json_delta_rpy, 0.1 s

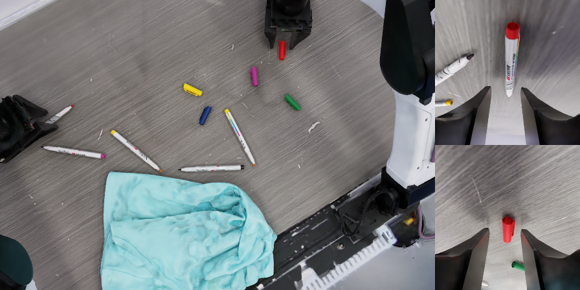R 388 -314 24, 1 0 -100, -57 -82 0, 38. L 495 202 27, 1 -17 -99, 99 12 -1, 36. Camera 146 0 759, 16 -10 -98, -53 -85 0

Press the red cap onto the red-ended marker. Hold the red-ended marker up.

{"right": {"position": {"x": -0.4, "y": 0.0, "z": -2.6}, "rotation": {"roll": 0.0, "pitch": 0.4, "yaw": -0.1}}, "left": {"position": {"x": -1.0, "y": 0.2, "z": -3.1}, "rotation": {"roll": 0.0, "pitch": 0.5, "yaw": -0.1}, "grip": 0.39}}
